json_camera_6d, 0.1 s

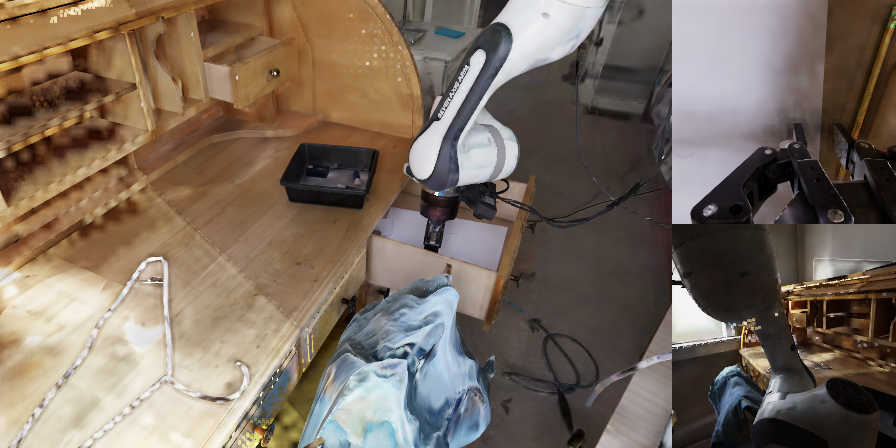R 191 80 986, -6 87 48, -26 45 -85, 30. Camera 525, 0 -80 -60
{"arm": {"position": [0.191, 0.080, 0.986], "rotation": [0.965, 0.174, -0.197, -0.256, 0.452, -0.854], "gripper": 0.030}}

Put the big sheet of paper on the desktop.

{"arm": {"position": [0.189, 0.081, 0.987], "rotation": [0.964, 0.178, -0.198, -0.258, 0.450, -0.855], "gripper": 0.030}}
